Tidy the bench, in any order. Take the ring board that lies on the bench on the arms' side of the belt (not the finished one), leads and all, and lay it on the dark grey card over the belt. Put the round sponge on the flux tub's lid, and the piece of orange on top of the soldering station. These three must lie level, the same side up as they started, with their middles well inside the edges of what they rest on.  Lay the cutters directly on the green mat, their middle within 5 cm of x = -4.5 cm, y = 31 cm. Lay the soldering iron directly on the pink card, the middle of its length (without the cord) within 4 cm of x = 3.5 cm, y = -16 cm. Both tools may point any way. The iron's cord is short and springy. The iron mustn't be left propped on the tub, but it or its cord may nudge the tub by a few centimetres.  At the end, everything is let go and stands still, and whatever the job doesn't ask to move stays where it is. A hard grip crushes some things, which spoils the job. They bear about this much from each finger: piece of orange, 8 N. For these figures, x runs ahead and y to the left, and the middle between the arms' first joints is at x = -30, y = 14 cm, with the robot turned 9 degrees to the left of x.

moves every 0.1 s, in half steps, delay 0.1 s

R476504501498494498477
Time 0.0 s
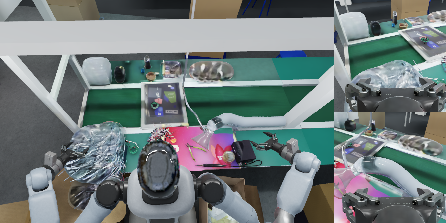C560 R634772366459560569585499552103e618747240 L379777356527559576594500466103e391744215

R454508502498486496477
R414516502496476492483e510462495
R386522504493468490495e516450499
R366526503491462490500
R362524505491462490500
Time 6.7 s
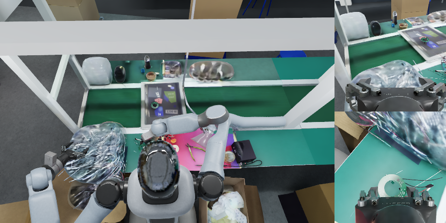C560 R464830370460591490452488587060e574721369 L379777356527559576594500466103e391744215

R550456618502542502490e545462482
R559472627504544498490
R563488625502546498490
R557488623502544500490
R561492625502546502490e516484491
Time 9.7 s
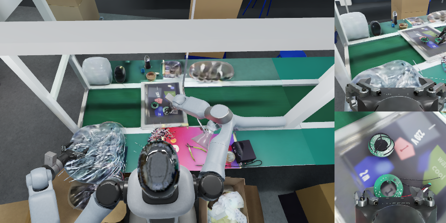C560 R505836448474591532558488581076e577720368 L379777356527559576594500466103e391744215

R503476490e494456500
R500488492e488462503
R502494500
hold
hold
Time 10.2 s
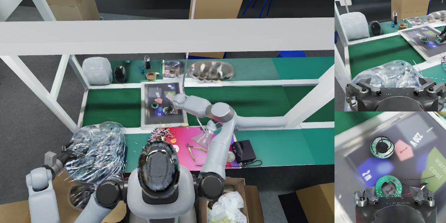C560 R505833447473591532558488581076e579714367 L379777356527559576594500466103e391744215

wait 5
R505484482500500502460
R510468463498500504460
R514462423499504510461
R512466391497506514480e574452456
R507480361493504516492e575456450
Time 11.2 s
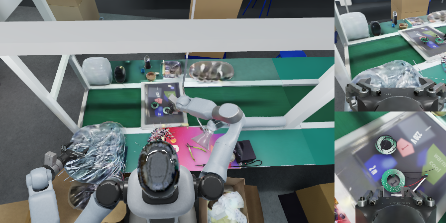C560 R508827434469589532562493578030e589710361 L379777356527559576594500466103e391744215

R507484359495502514500
R510492355495506514500
R506494353495506514500
R506494353495506514500
R509494357495508514500
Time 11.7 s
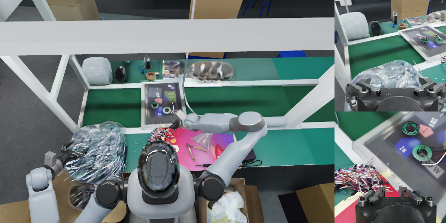C560 R511824401460586532567503574028e608707345 L379777356527559576594500466103e391744215

R513496359495510512500
R515496359495512512500
R529498362493516512500
R543504366491518513500
R568514388493524510500
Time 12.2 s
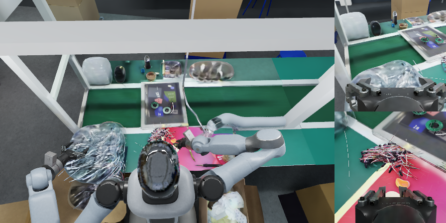C560 R519824368455583535575514565028e625713322 L379777356527559576594500466103e391744215

R587522409492530508500
R597532445496538498500
R595534471497544488500
R572526494501538482500
R550520505501534478500
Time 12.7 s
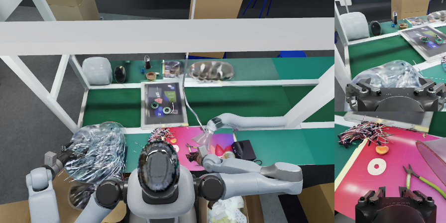C560 R543831357473585546593510535028e634720295 L379777356527559576594500466103e391744215

R529510511499520482500
R517504509499510488500e485498561
R511500509502506494500
hold
hold
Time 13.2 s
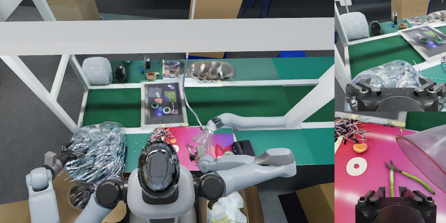C560 R547832359487587548597501525028e631718311 L379777356527559576594500466103e391744215

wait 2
R499516512
R495530522
R497542526
R497544526
R499534518
